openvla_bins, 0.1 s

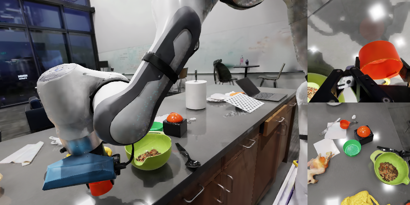R -155 236 453, 5 85 52, -99 12 -9, 64. Camera 397, -8 -96 -25

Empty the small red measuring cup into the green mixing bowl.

128 132 129 129 128 129 71
